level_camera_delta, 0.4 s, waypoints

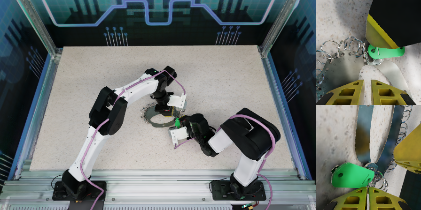R 104 935 467, -39 56 74, -27 -83 48, 3. L 51 919 493, 36 91 -19, -27 -9 -96, 9. Camera 953, -1 86 50, 100 1 0

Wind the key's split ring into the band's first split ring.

R492496499501492506497 L506496503505496499500
